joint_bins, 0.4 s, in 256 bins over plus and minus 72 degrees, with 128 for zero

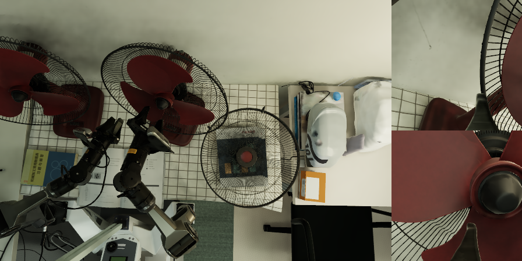R joints 41 80 -94 -54 66 110, 370 -206 444, 90 -23 -38, -44 -51 -74, 64. L joints -56 94 -77 -93 -32 49, 372 -48 336, 89 -40 -23, -20 -79 58, 44. Camera 210 -347 1213, 15 0 -99, 2 -100 0

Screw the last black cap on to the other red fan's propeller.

128 128 128 128 128 128 162 128 128 128 129 129 127 127
